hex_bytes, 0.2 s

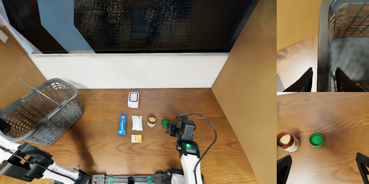R 244 712 322, 11 67 74, 99 0 -15, 97. L -717 619 246, -51 81 30, 52 1 85, 34. Camera 916, 0 77 64, 100 0 0

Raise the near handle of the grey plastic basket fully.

8008008008008008000007F58008038067FB8009A3
